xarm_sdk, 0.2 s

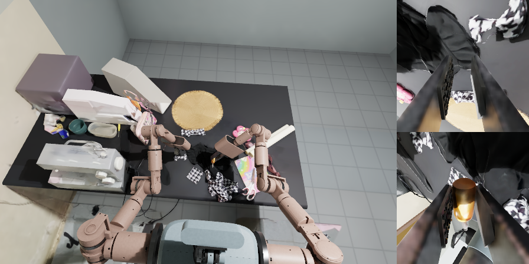R 498 -28 121, -23 60 -77, -12 -80 -58, 21. L 553 157 104, 15 -31 -94, 26 93 -26, 18. Camera 6 37 1299, 49 3 -87, 8 -100 1
right.set_servo_cartesian([498.0, -28.5, 121.5, -142.8, 14.8, 2.5])
right.set_gripper_position(221)
left.set_servo_cartesian([553.5, 156.9, 104.3, -164.4, 12.7, 168.2])
left.set_gripper_position(185)

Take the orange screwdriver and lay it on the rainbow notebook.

right.set_gripper_position(120)
left.set_servo_cartesian([564.5, 257.1, 63.8, -175.3, 15.7, 168.4])
left.set_gripper_position(179)
